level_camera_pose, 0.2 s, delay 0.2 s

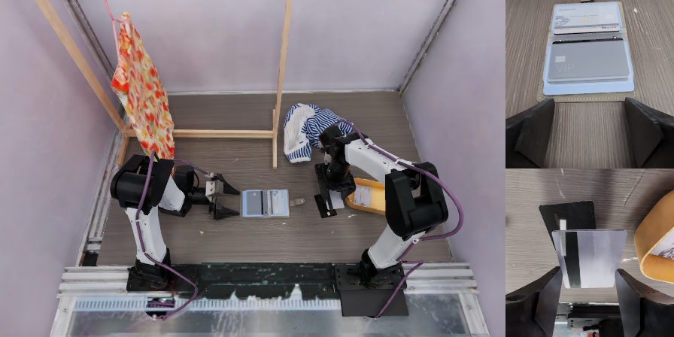R 243 908 414, 3 100 2, 99 -3 12, 53. L -73 950 414, 98 18 1, 1 2 -100, 71. Camera 968, -2 87 50, 100 2 0
R561727354503600502599497512053 L482737353598518501501502400071

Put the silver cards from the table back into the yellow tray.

R576721353503600500600497505042 L481738353598519502502501400070
